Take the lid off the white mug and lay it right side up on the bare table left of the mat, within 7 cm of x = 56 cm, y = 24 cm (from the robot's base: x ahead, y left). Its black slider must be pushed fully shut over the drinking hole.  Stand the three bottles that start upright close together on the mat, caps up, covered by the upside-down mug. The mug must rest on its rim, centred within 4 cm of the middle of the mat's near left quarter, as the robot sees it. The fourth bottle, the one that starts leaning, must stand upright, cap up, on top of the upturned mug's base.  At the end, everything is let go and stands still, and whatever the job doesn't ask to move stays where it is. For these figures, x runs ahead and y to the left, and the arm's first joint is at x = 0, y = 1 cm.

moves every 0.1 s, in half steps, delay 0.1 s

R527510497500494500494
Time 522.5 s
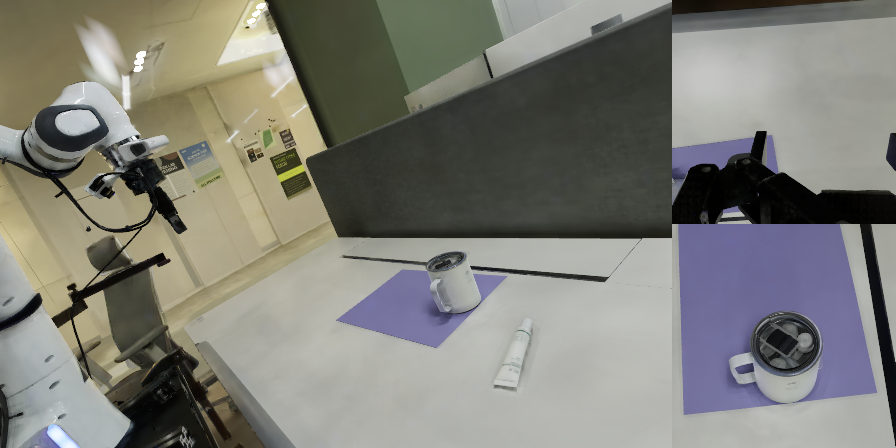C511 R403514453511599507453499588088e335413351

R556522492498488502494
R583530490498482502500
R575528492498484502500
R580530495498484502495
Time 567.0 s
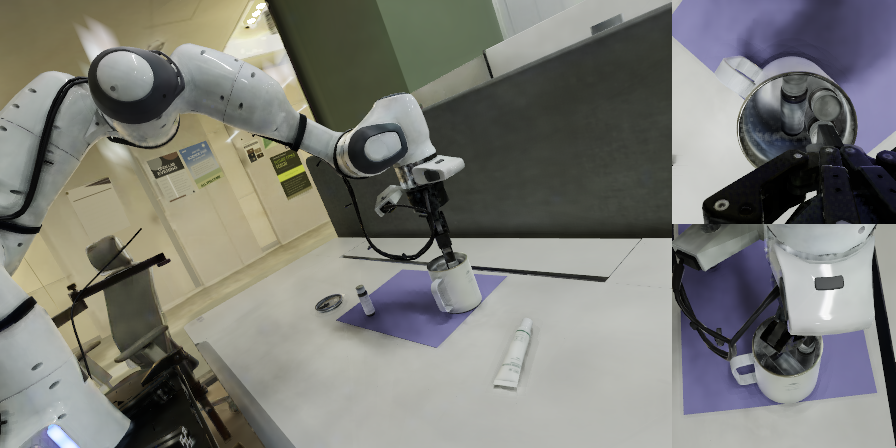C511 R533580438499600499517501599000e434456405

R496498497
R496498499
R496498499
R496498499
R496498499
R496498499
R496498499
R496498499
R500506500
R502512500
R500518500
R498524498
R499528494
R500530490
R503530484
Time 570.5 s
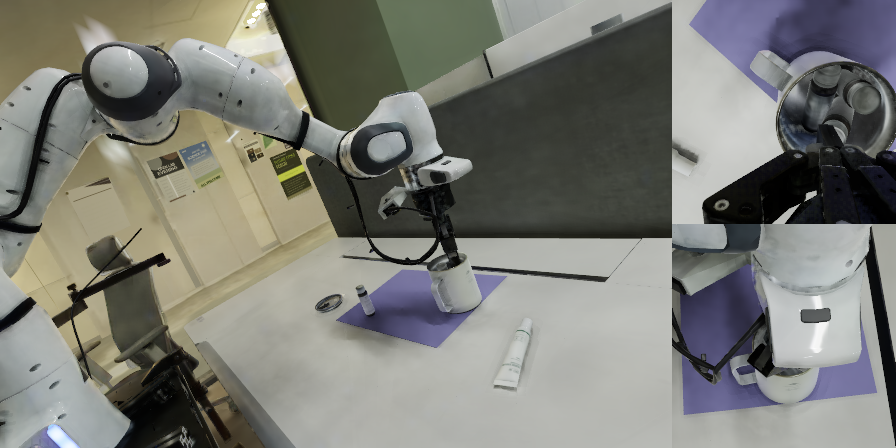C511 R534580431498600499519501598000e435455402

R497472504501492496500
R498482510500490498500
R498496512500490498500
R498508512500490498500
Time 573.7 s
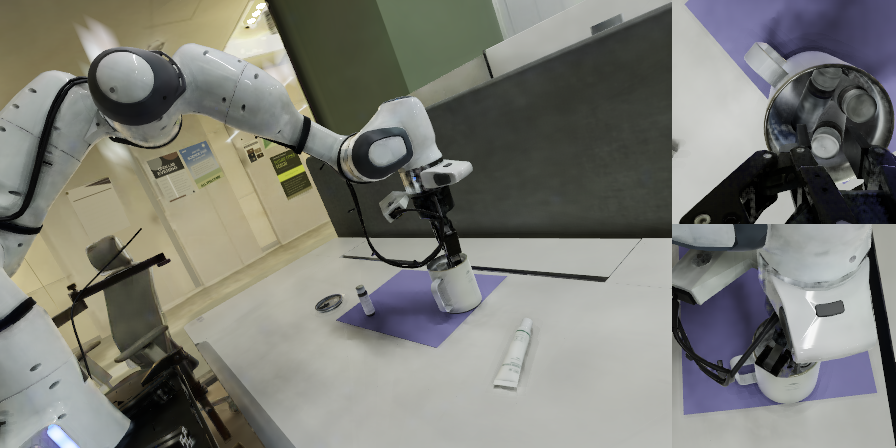C511 R534583433499600499506501600032e435457403

R501504504500498500494
R501502504
R499502504
hold
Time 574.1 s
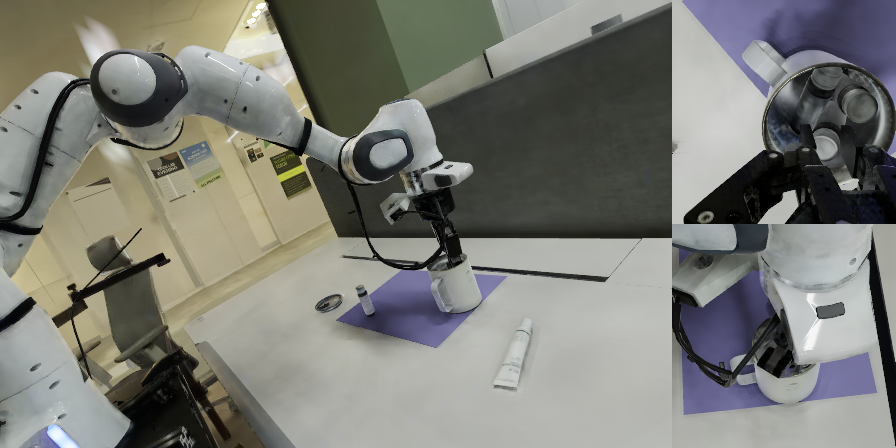C511 R534583433500600499506501600026e436458403

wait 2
R500502502500500500473
R500502502500500500473
R500500498500500500475
R500502498500500500475
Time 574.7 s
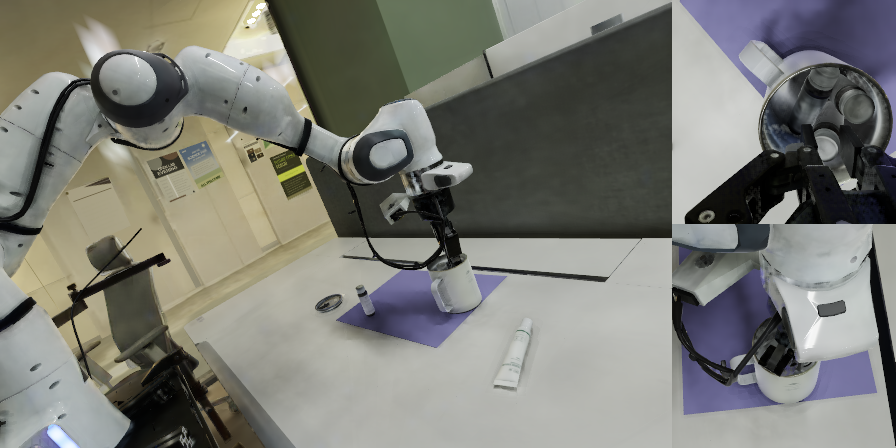C511 R534583434500600499505501600025e436458403

R500502498500500500475
hold
hold
hold
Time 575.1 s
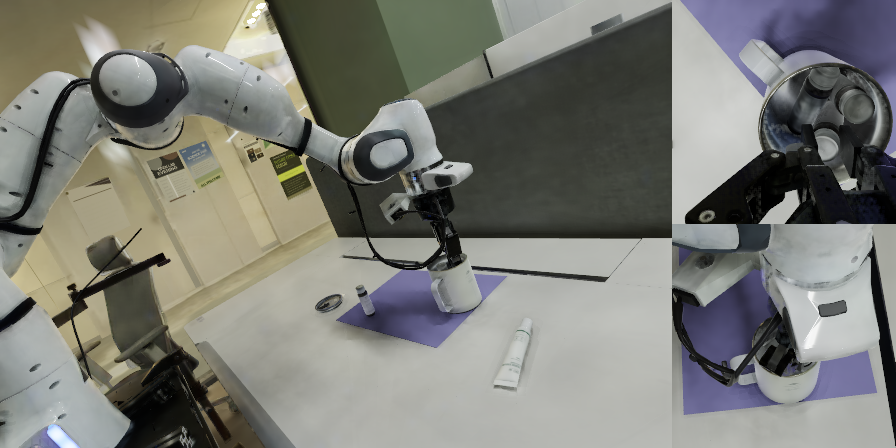C511 R534583434500600499505501600024e436458402

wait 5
R494486497
R493470495
R491450492
R490430490
R488404490
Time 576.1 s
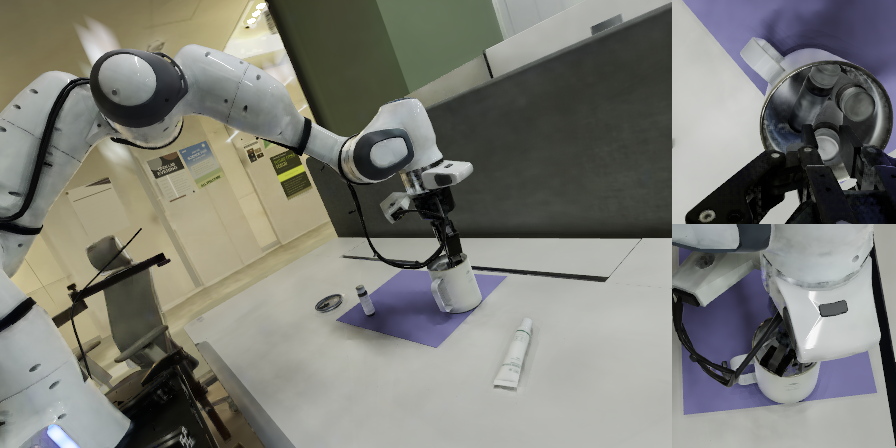C511 R535582434500600499505501600023e436457402

R484386489500502502477
R478376488499502504477
R474374485499500506477
R463388491499508506490
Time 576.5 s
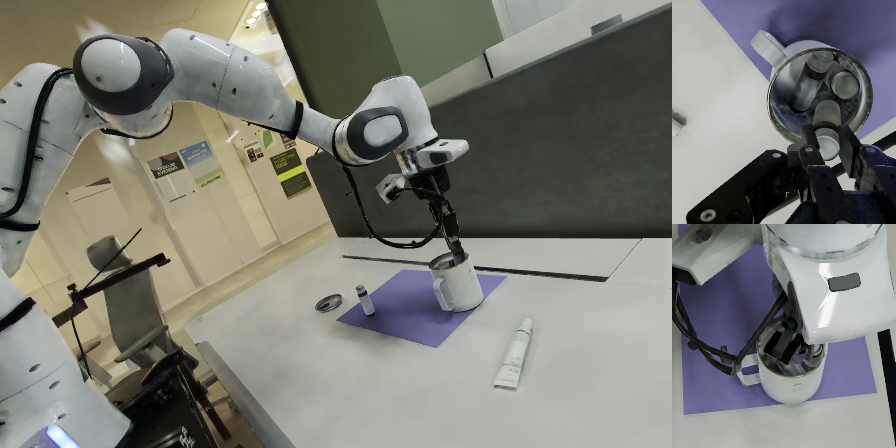C511 R537573434502600500505500600023e434453401

R454404497497514507490
R432434513494530509490
R413458528494540511490
R399474540491548513490
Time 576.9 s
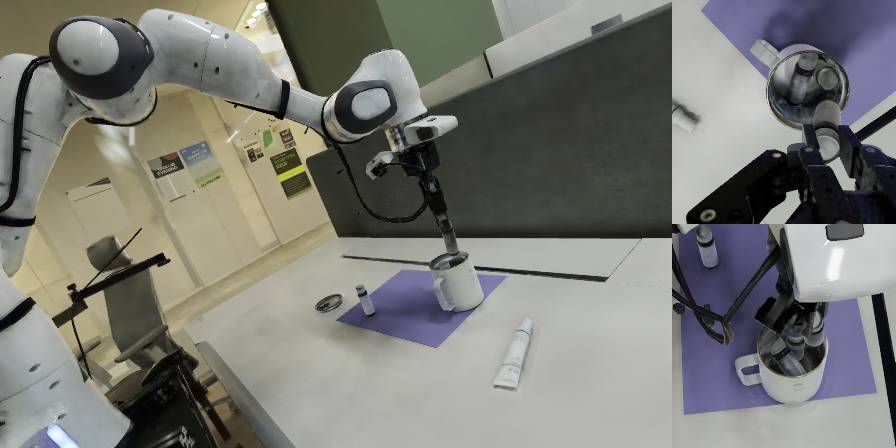C511 R535560435501600500514500599023e430445400

R394480543491552513490
R394478541491554513490
R393478539493556513490
R391482538493556515490
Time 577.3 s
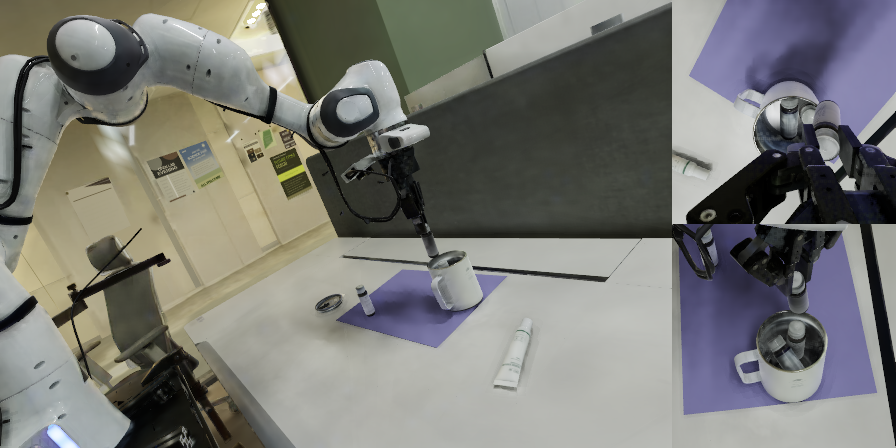C511 R524560443498600496538504592023e426442405

R390482540493556515490
R394478541493556513490
R396474541493556513490
R398472542493558513490
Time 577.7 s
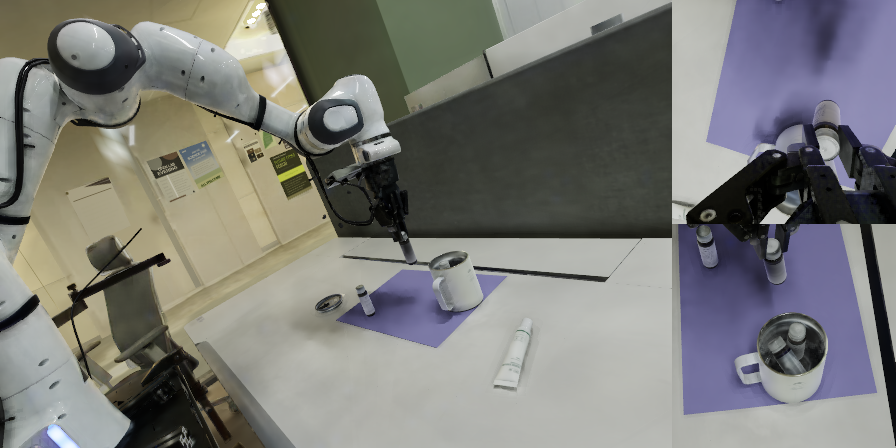C511 R513562451492600494561510578023e421441410

R399470540491558513490
R399472540491556513490
R399472540490556512490
R398472542490556512490
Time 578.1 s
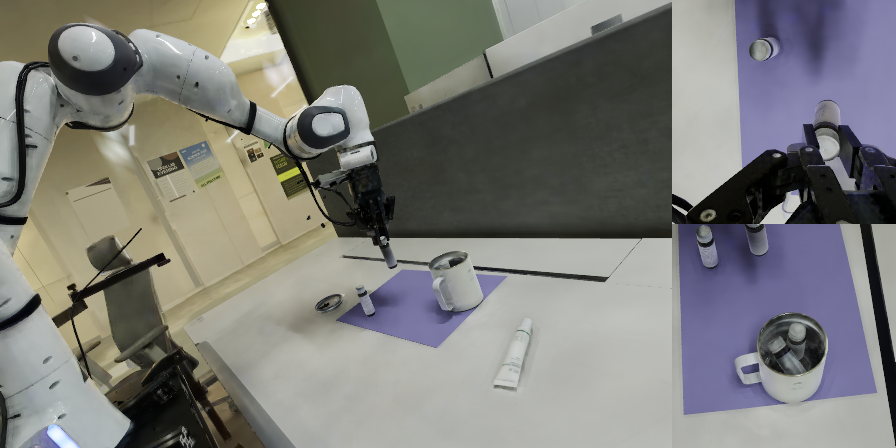C511 R502562459488599491580515558023e417439414

R398472542490556512490
R405478539491554513490
R410484534491550513490
R419504527491544513490
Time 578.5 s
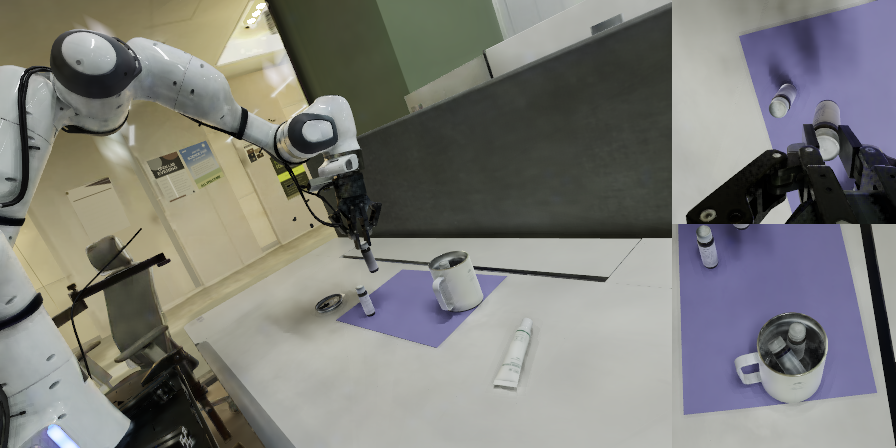C511 R491563467483598489592520534023e413439418

R428522523493538513490
R447546512495528513490
R462560505498518512490
R475560503498510510490
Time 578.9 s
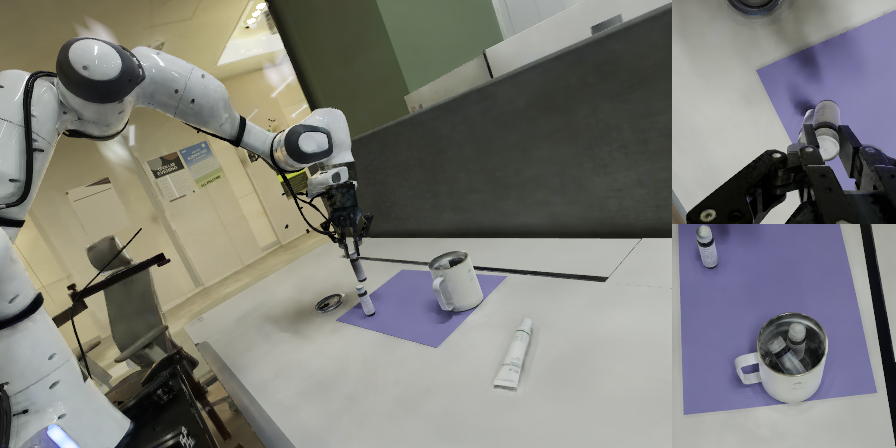C511 R483569470477597489595524517023e412441421

R486544508501508506490
R493532513503506505490
R497522518506504503490
R497516518506504503490
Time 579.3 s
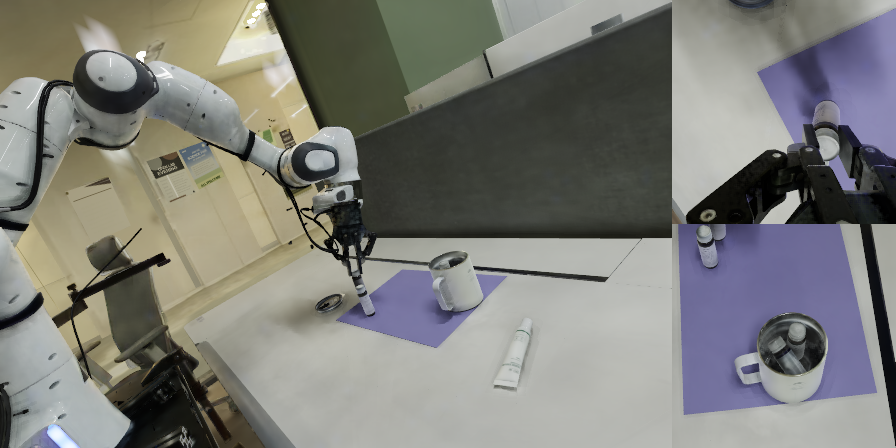C511 R481578467475596486595527515023e414446423

R495512517506504503490
R495506517507504503490
R495504515507504503490
R495502513507504503490
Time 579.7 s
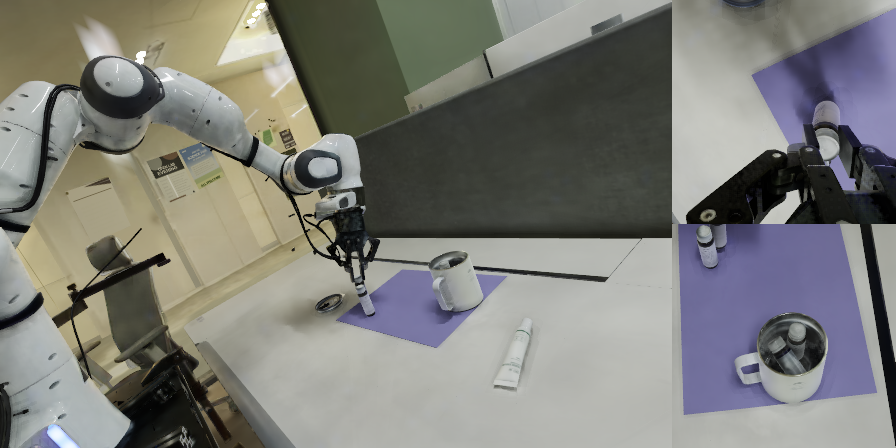C511 R481582467475596486595527514023e415449424

R494502511507502503490
R494504509507502503490
R494500511507502505490
R494494511507502505490
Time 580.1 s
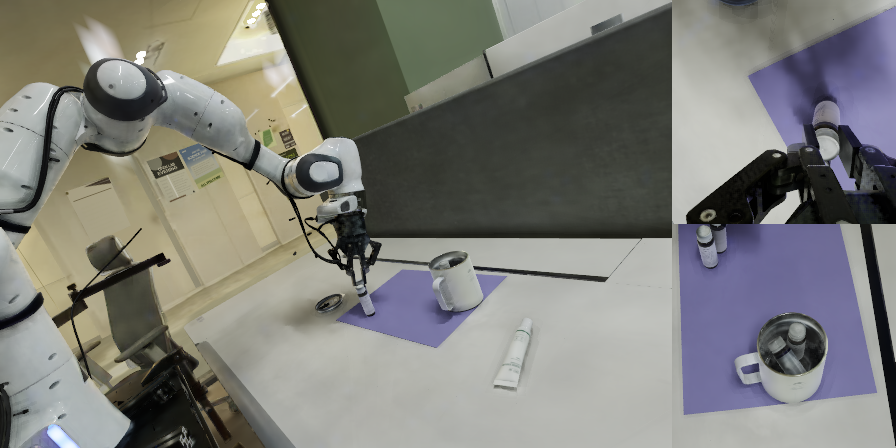C511 R481585467475596486595527514023e415450424

R495490513507502505490
R495486515507502503490
R495486515507502503490
R495486515507502503490
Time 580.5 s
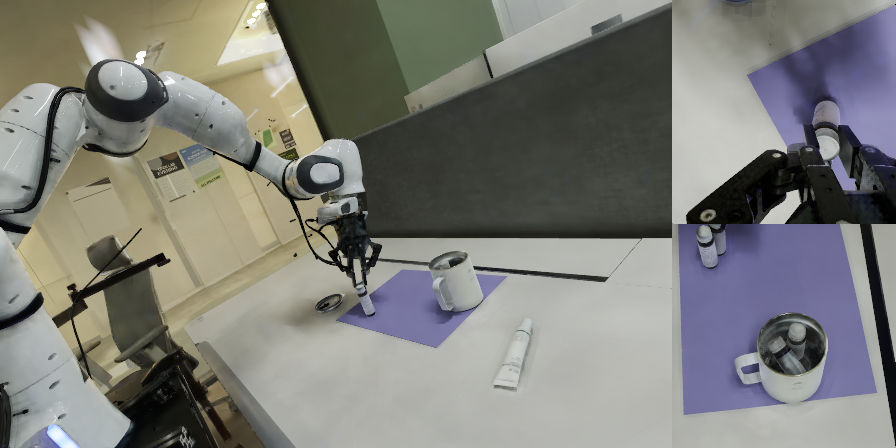C511 R481585467475596486595527513023e415450424

R495488513507500503490
R497488507506500503490
R496490501
R496492497
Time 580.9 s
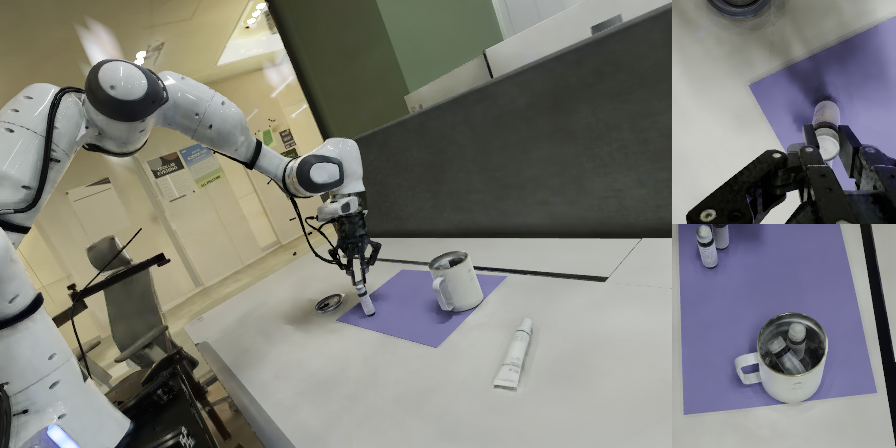C511 R480585469474596489595528513022e415450424

R496492497
R494492497
R494494497
R493496495
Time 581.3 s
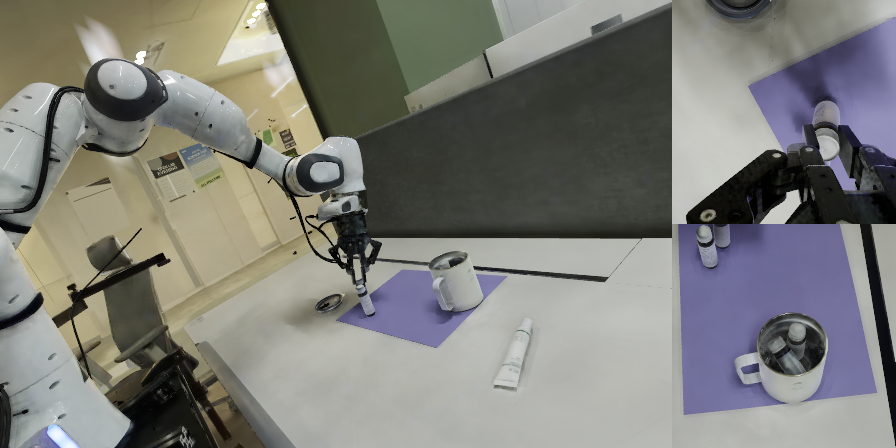C511 R481584469474596490595527514022e416450424

R493498495
R493500495
R495500495
R497500495
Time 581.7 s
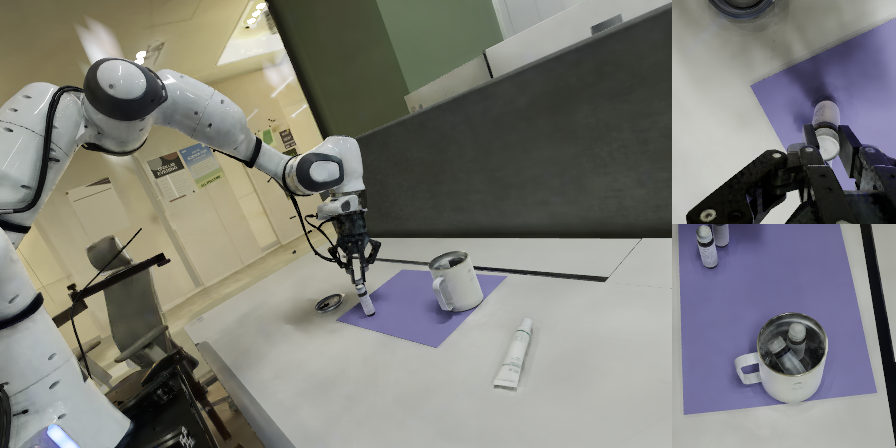C511 R480584469473596490595528514022e415450424

R496498497
hold
hold
hold
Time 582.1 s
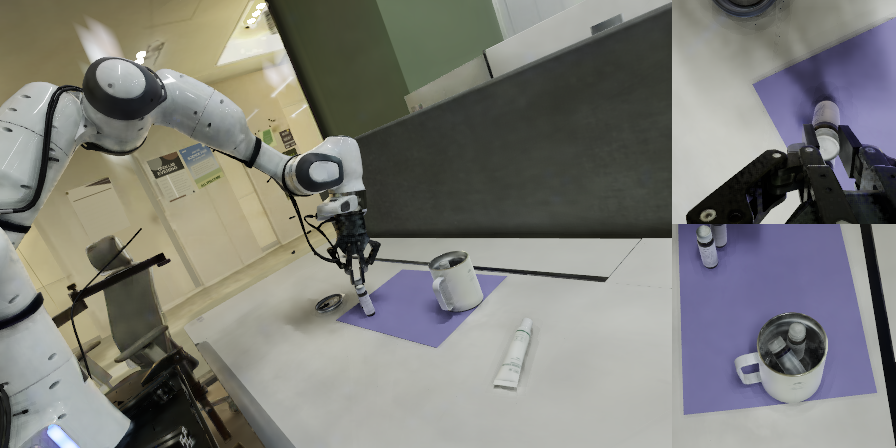C511 R480584468473596490595528513022e415449424

hold
R501504496503500493490
R500508490507500487490
R502508492507500485490
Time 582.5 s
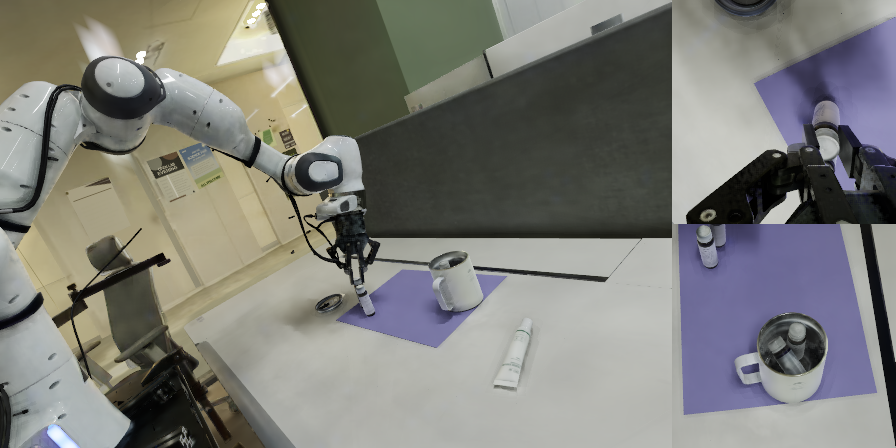C511 R480583468473596490595528513022e415449424

R499510496507500487490
R500510500506500491490
R501508504503500493490
R505506505503500493490
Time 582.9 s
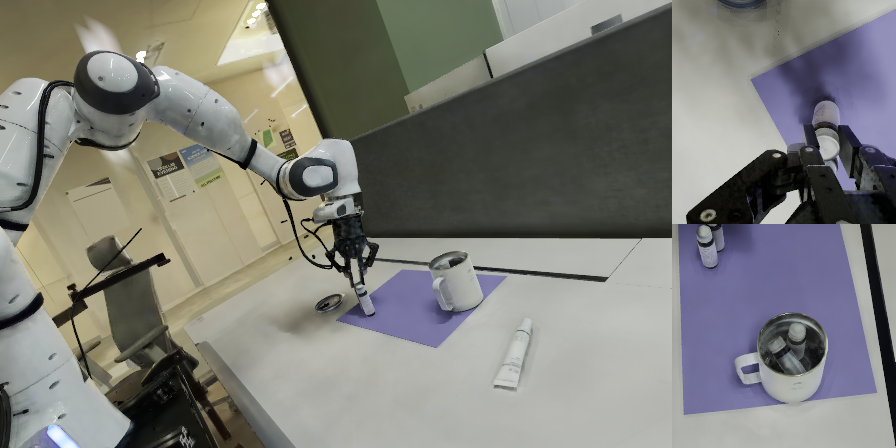C511 R479585466477597492596524514022e414446423

R505506507503498493490
R506504509503498494490
R506504509503500494490
R506504509503500494490
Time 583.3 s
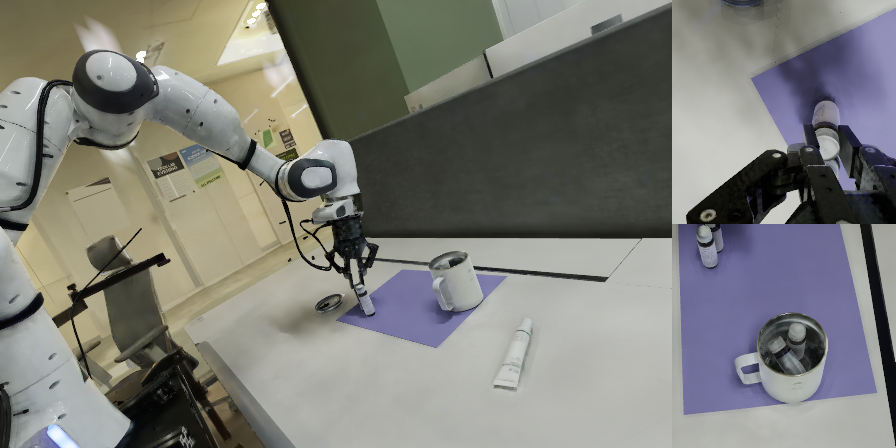C511 R479585466477597492596524514022e414446423

R505504507
R501504504
hold
hold
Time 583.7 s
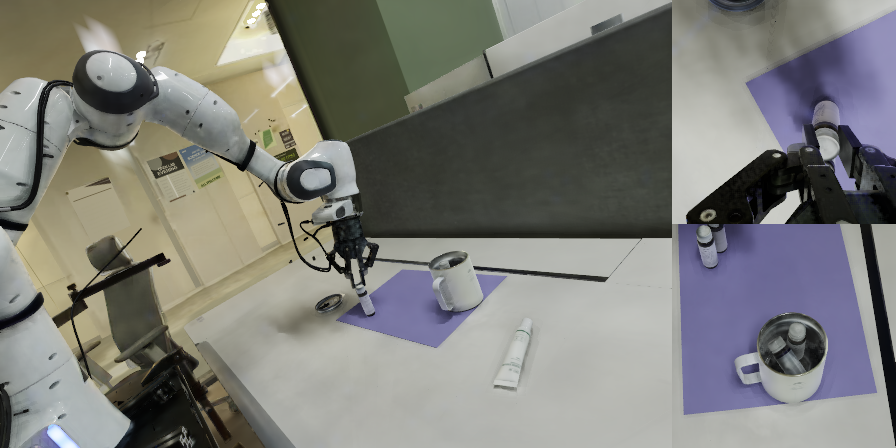C511 R480585467479598493597521514022e413446423

hold
hold
R502500500500500500521
R502500500500500500521
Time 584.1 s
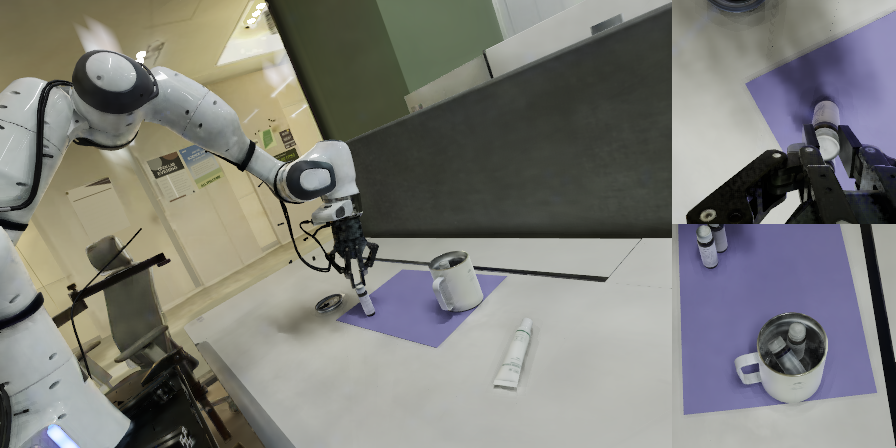C511 R480585467480598493597521514022e413446423

R502500500500500500521
R500500500500500500514
R500500500500500500505
hold
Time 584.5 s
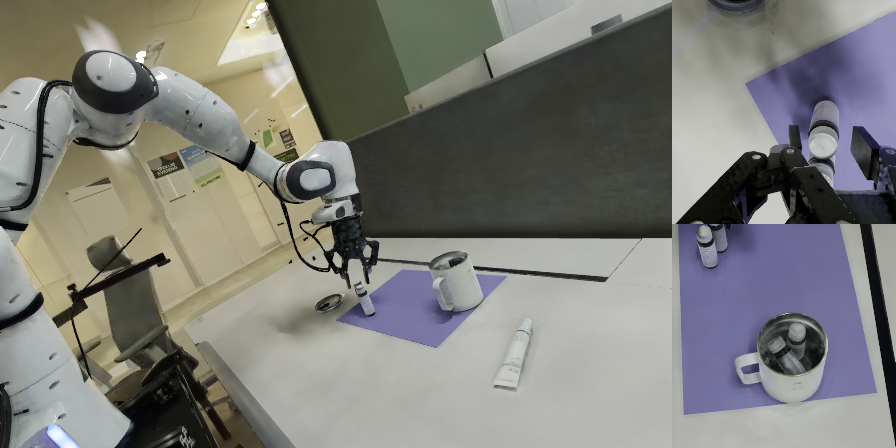C511 R480585467480598493597521514044e413446423

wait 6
R504466499
R507430495
R532428480504498491483
R551436457503496484483
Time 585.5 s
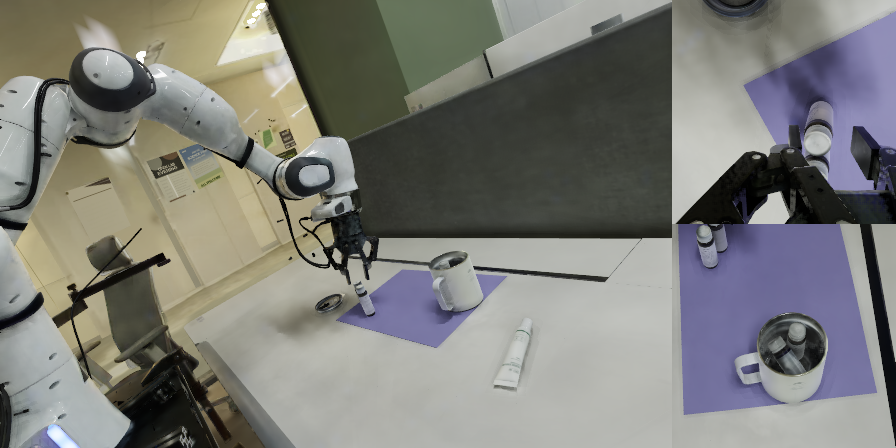C511 R481582468481598495597519515042e413444422

R564456441504494480487
R572476434502494480481
R576488433502492480485
R580490434502492480488
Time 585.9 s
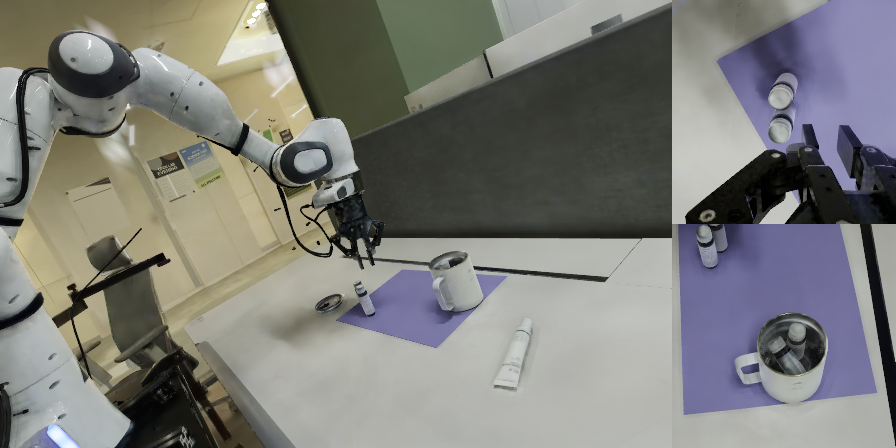C511 R491574462490600499598510517019e412439419

R560494450501492486500
R560492452500492492500
R564488453497492493500
R577486450497492495500
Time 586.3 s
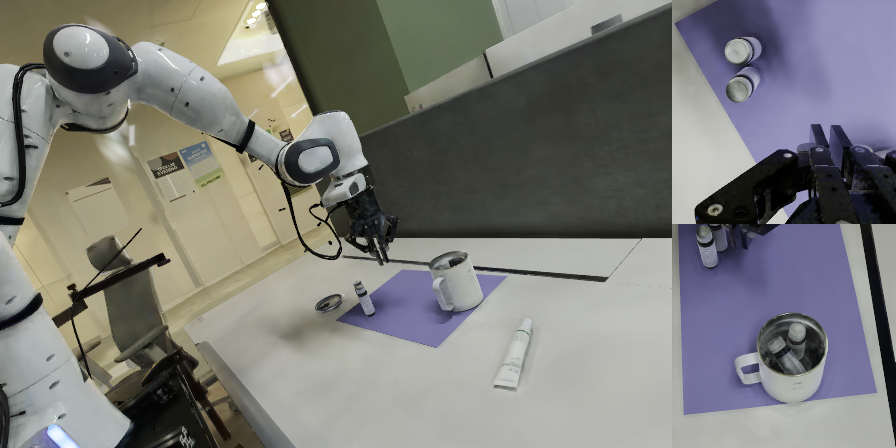C511 R500573455497600501598503519011e414438416

R567488460497494495500
R575492459496494497500
R579498458496492499500
R588502454494490501500
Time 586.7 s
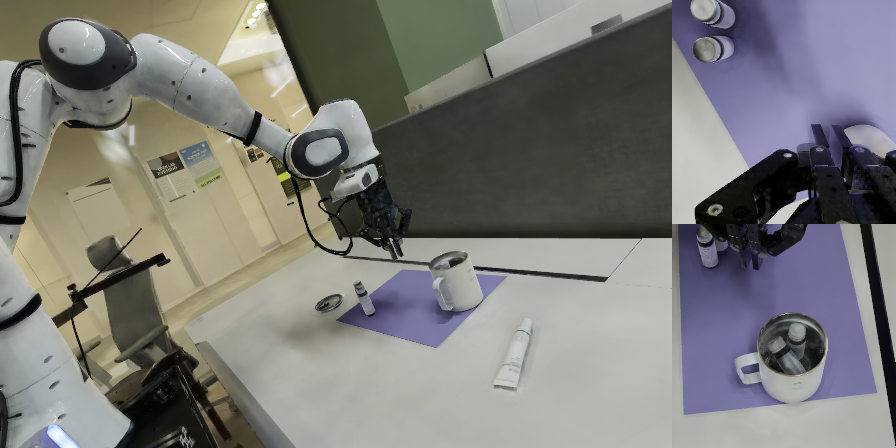C511 R509570448500600503598499521011e417438412

R570508463493492503500
R575514461493492505500
R577518462493492505500
R581518461493492505500
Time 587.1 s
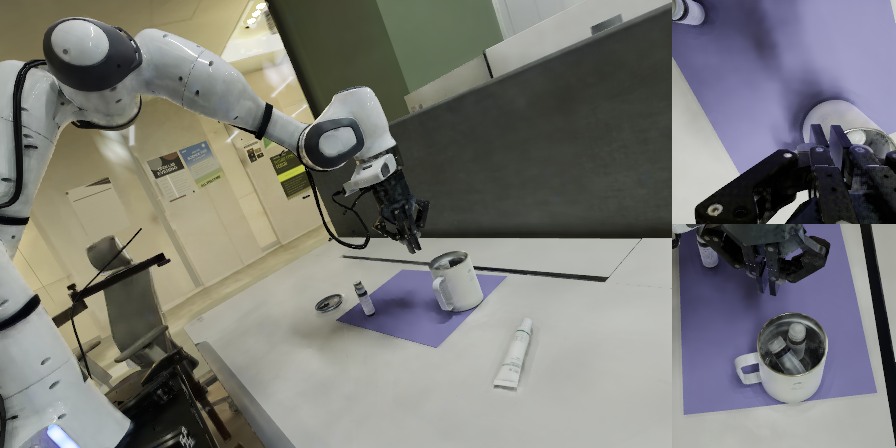C511 R519569442501600503597498524011e421441410

R572518465493492505500
R558530472493492505500
R544540482493494505500
R535546488493494505500
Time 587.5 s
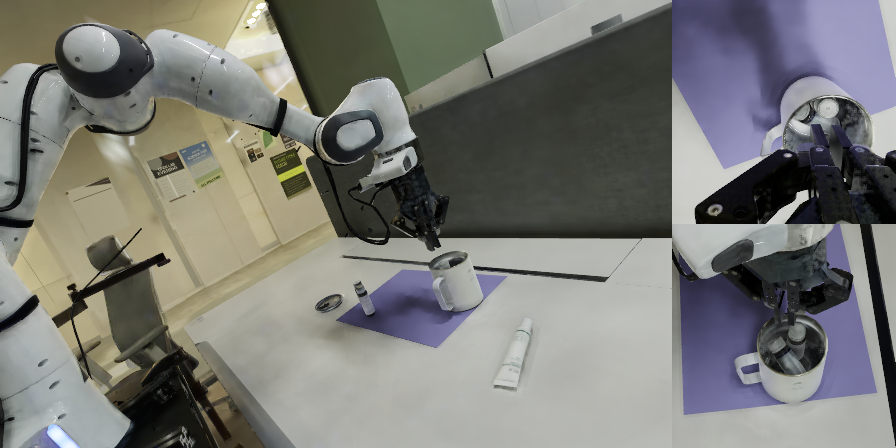C511 R528570436501600503597498526011e426446408

R530544492493496505500
R523536494495496505500
R517530495495496505500
R511528496495496505500
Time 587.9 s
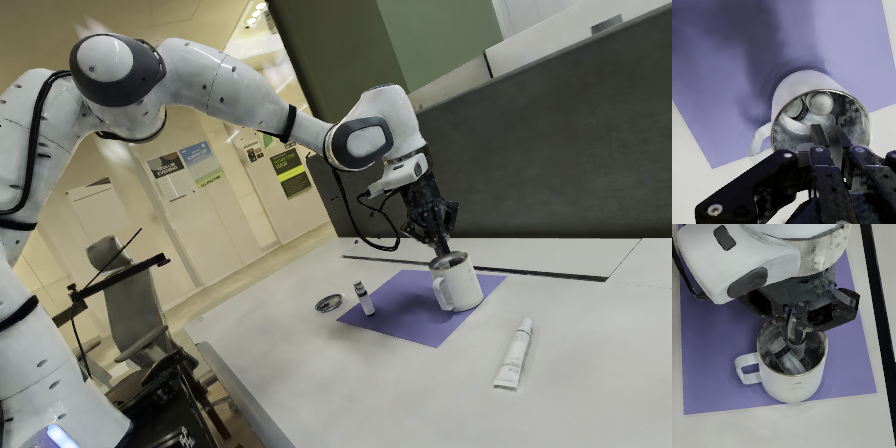C511 R530574435501600502596498527011e429450408

R505528497495496503500
R502530498495496503500
R502530498
R504526499497498504520
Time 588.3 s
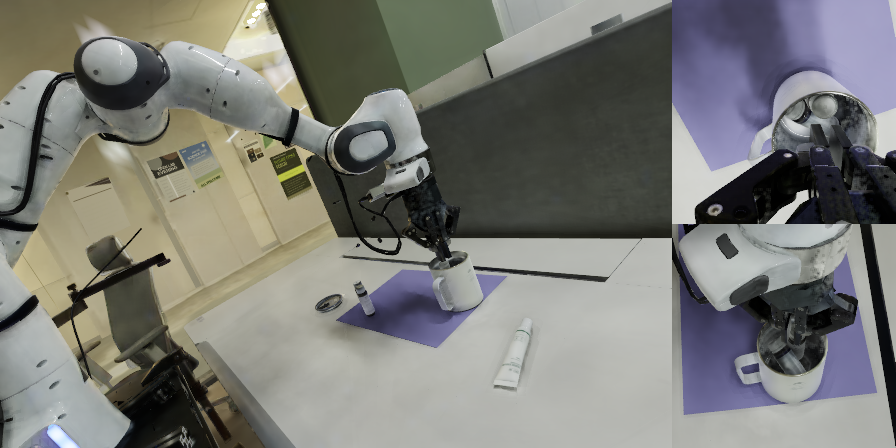C511 R530576435500600502596499527011e429451408

R509520498498498502520
R511516498498498502517
R511514498498498502508
R511514498
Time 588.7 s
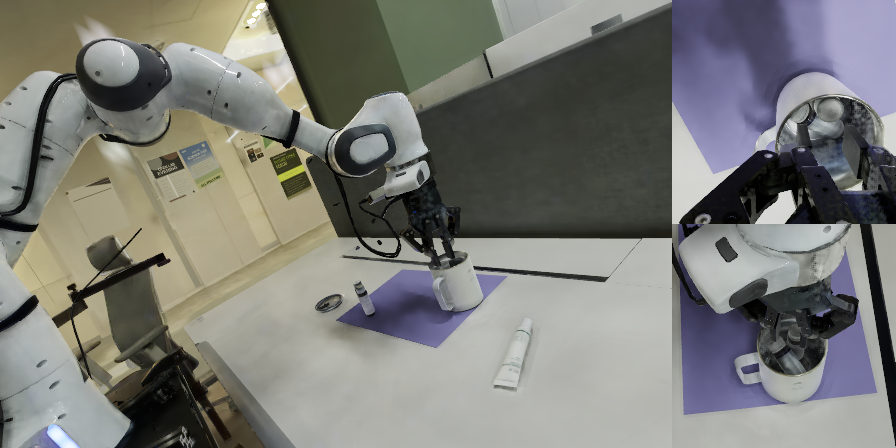C511 R529578435500600501596500527031e430452408

R511514498
R511514498
R509510498
R506506499
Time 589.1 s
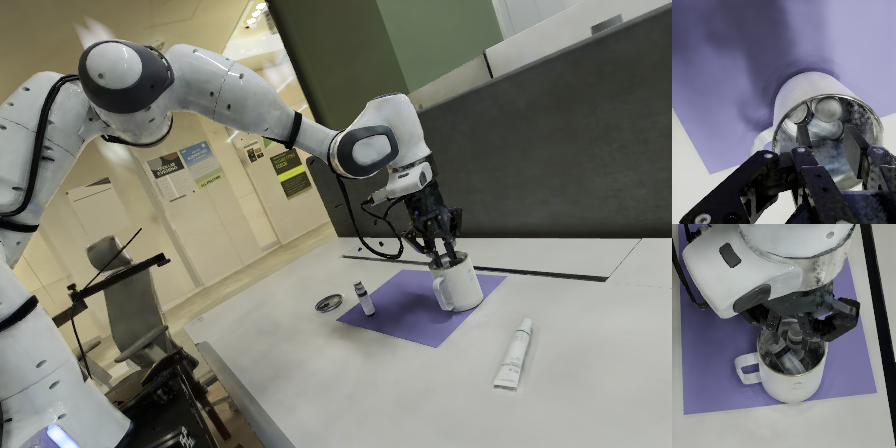C511 R530579435500600501596500528031e430453408

hold
hold
R496496501
R496496499
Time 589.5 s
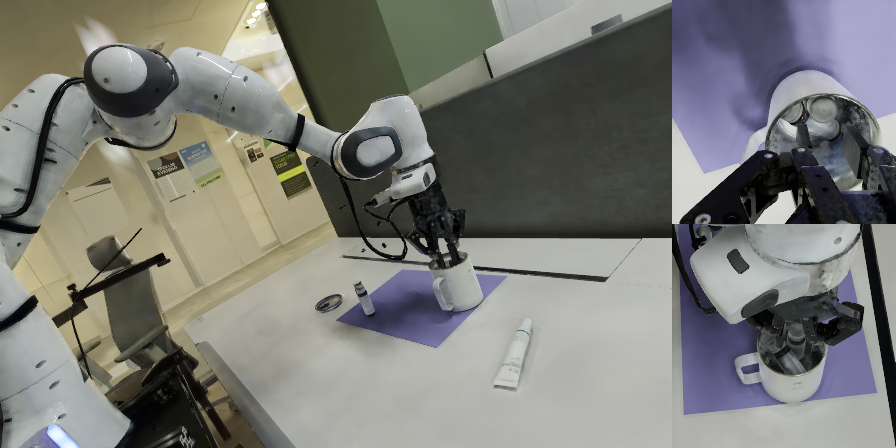C511 R531580435499600501596500529031e431455408

R496498499
R496498497
R496498497
R496498497
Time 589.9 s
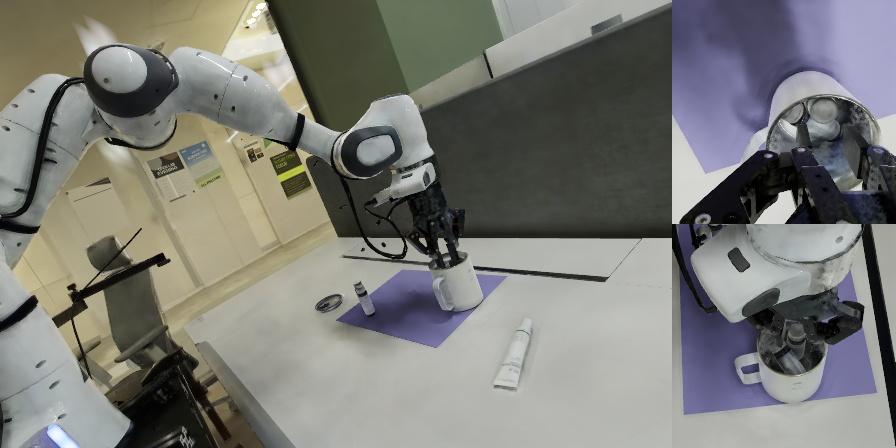C511 R531580435499600501596501529031e431455408

R496498497
R496498499
R496498499
R496498499
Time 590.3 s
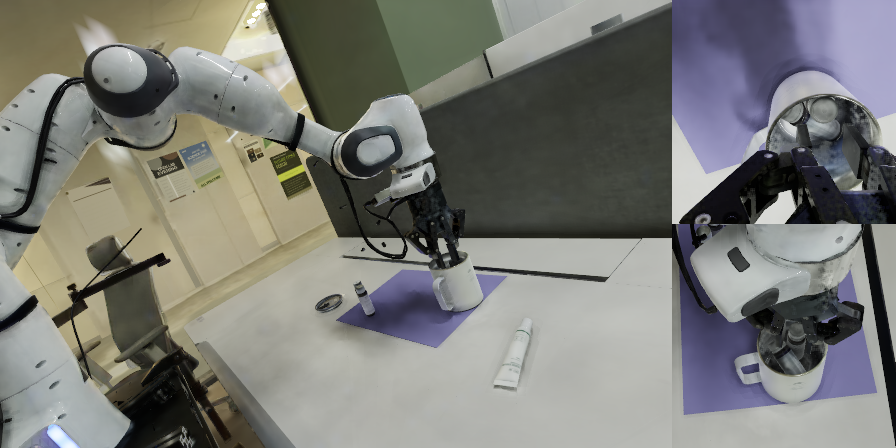C511 R531580435499600500596501528031e431455408

hold
hold
hold
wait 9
R504508501
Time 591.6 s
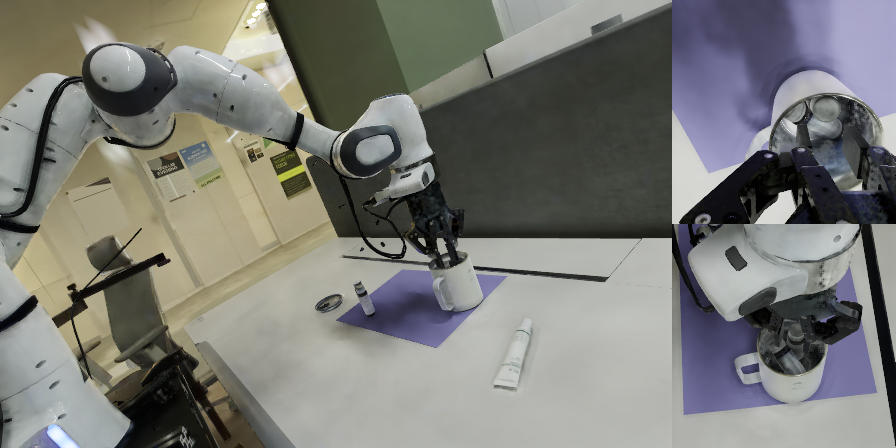C511 R530579435499600501596501528031e431454408

R508516500
R510522500
R512530502
R511530506
R508530510
R507524516500500498494
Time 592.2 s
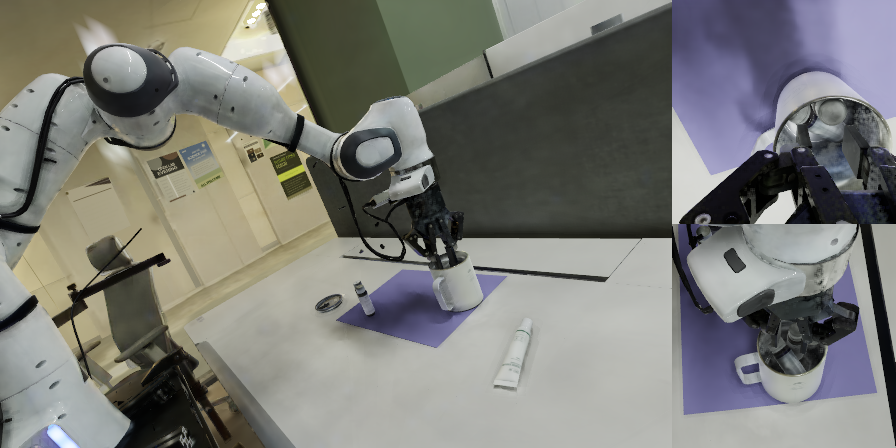C511 R529581435498600500596502528031e431454408

R509520518501500496494
R508516520499502496494
R508516520
R509516516
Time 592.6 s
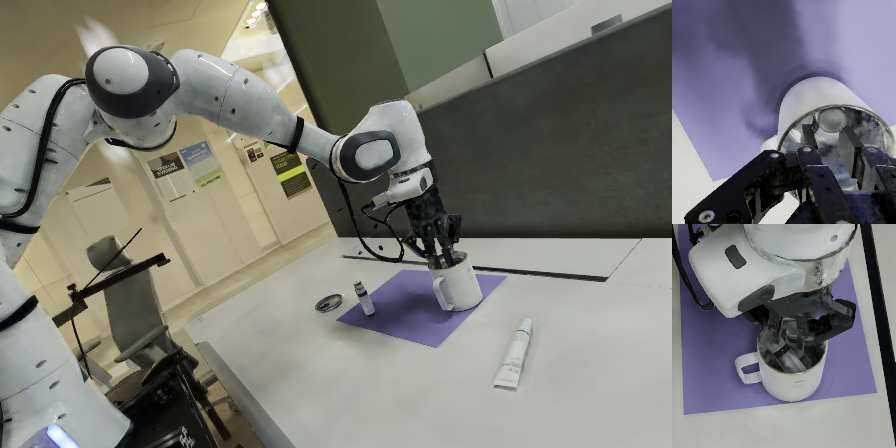C511 R528581436497600500596503528024e431455409

R512516512
R515516507
R515516505
R516516503
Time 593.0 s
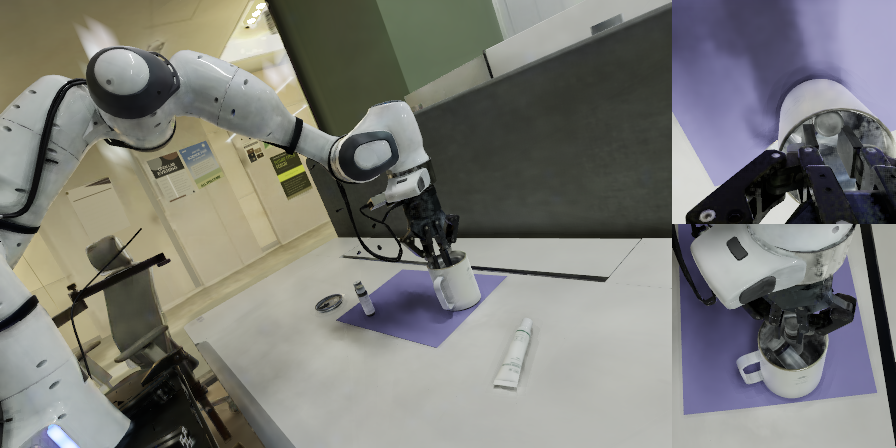C511 R528582438497600500596503528023e431455409

R516516503
R516516503
R515512505
R513508505
R511502504
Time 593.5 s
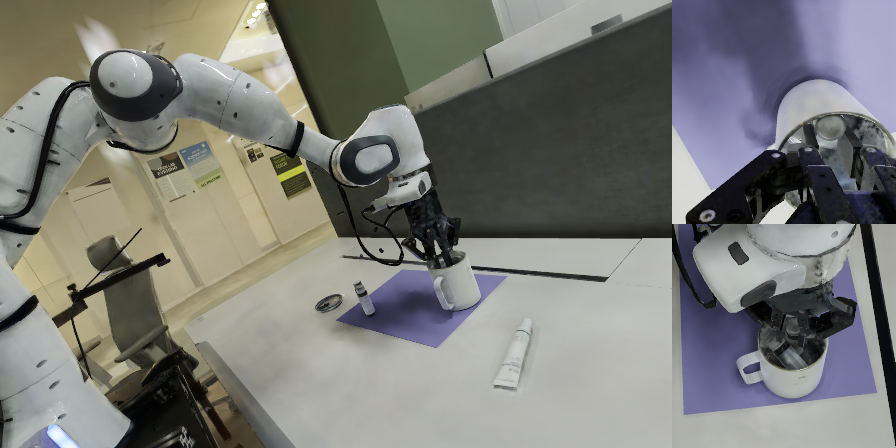C511 R528583438499600500596501527023e431456410

R508498502
R504496499
R502496498
hold
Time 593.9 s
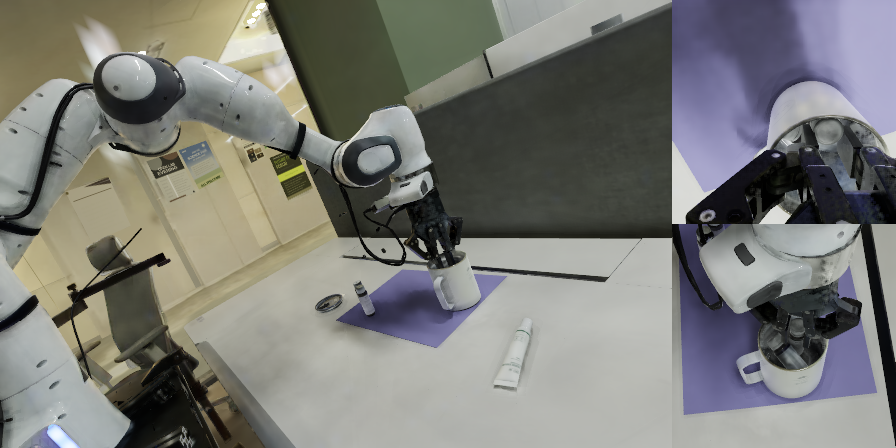C511 R530584439500600500596501528023e431457410

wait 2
R496500499
R496500499
R496500499
R496500499
R496500499
R496500499
R496500499
R496500499
R496500499
R496500499502500502476
R496500499502500502476
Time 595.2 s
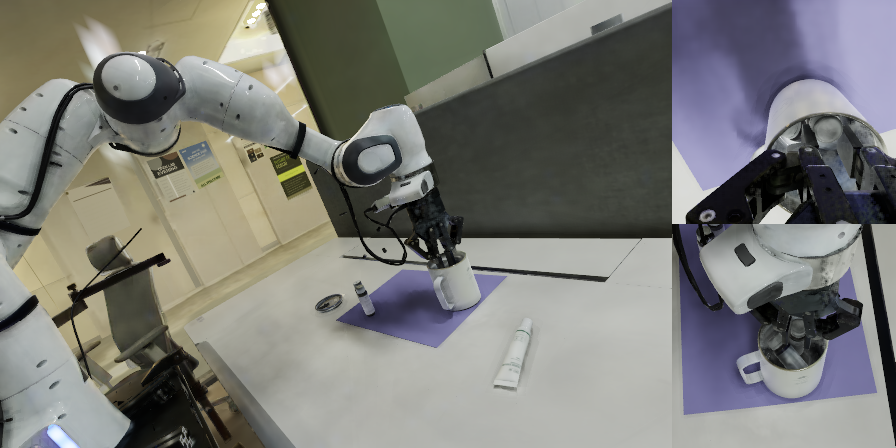C511 R530584438500600500596500527022e431457410

R496500499502500500479
R498500500502498500480
R498500500502498500480
hold
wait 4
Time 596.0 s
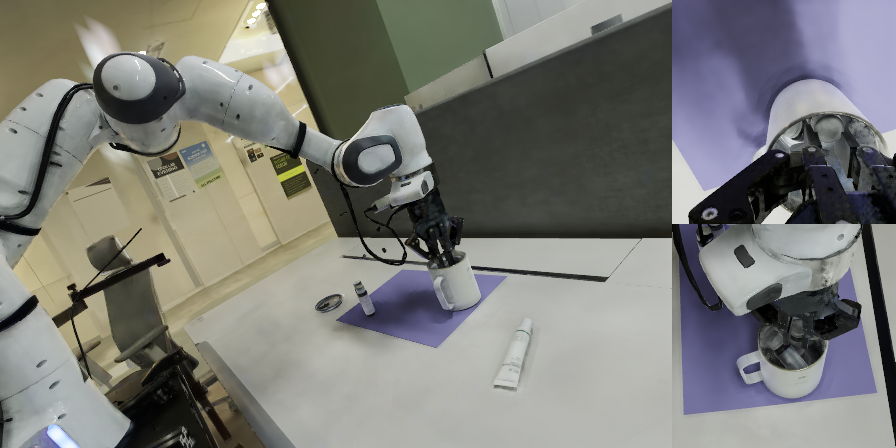C511 R530584438499600500596501527020e432457410

hold
hold
hold
R494484499
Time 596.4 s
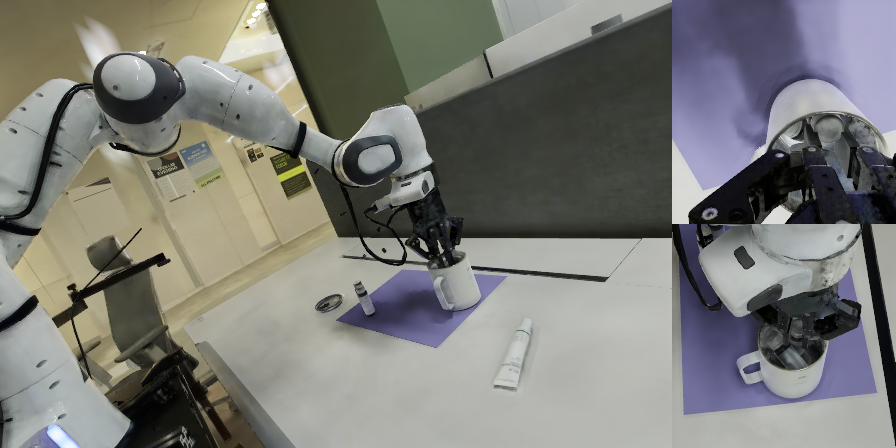C511 R530584438499600500596501528020e431457410

R493468497
R493442497
R493420495
R495392495
R498374491
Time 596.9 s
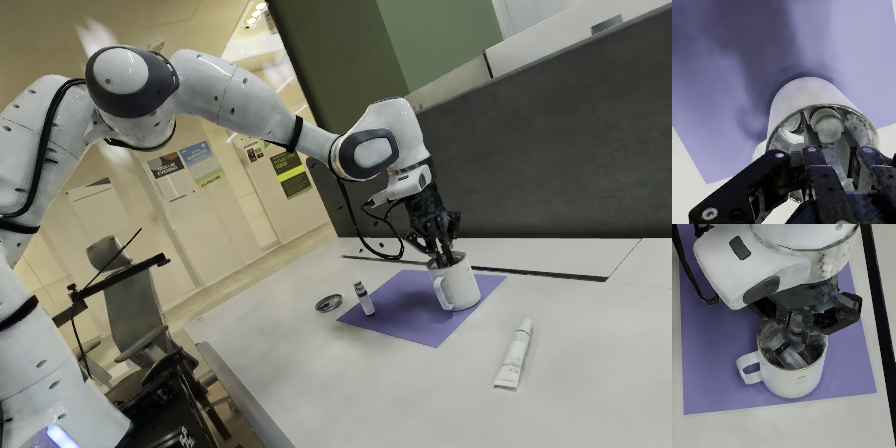C511 R530578438500600501596500528020e430454409

R493374495496496501490
R489380496496490501490
R475416505494476501490
R463450513494464499490
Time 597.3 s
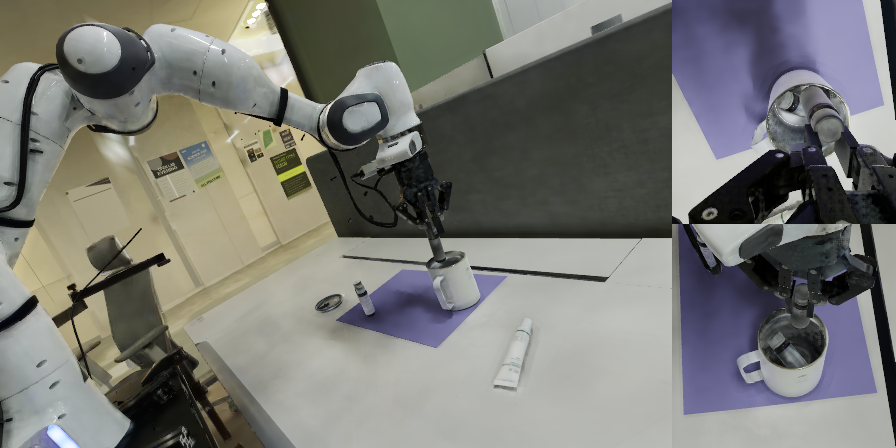C511 R530562439499600503595500530019e427445407

R451478521492454498490
R446492528492450498490
R447494531494446497490
R453492532495446495490
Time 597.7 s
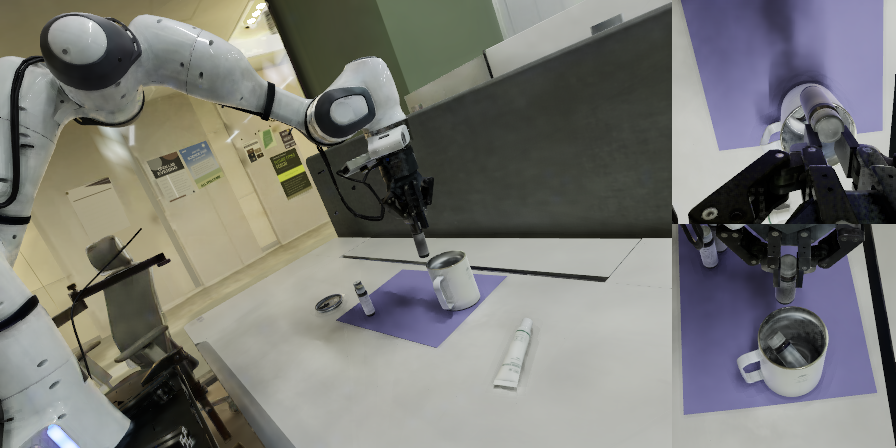C511 R523559443497600502586502551019e423440406

R457490531497444493490
R458488529497444493490
R458488529498444491490
R458488529498444491490
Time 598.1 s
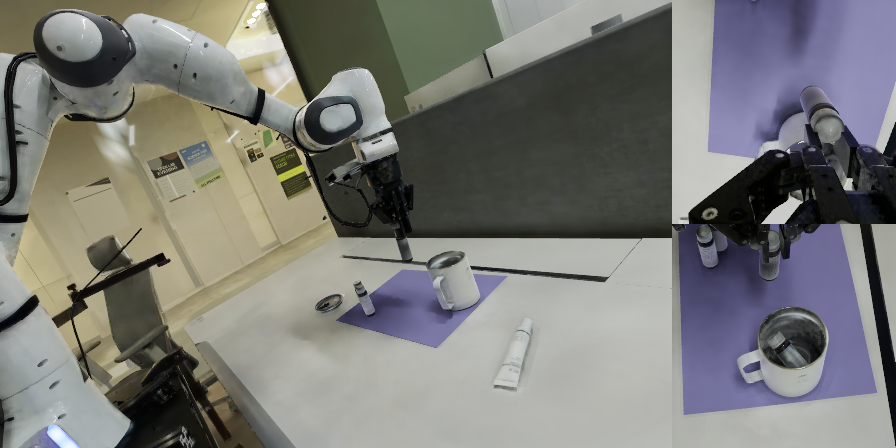C511 R516560448496600502568502573019e421438407

R458490529498444491490
R460490529497444493490
R460490529498444491490
R462490529498446491490
